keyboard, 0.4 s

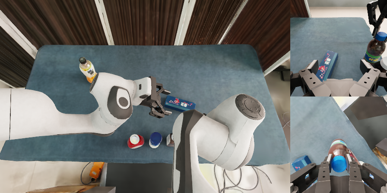R 217 674 111, -6 100 -4, -65 -7 -75, 27. L 102 659 248, 82 58 0, 0 0 -100, 85. Camera 863, 0 92 39, 100 0 0

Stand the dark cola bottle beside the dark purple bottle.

R> a1 f14 s1 x27
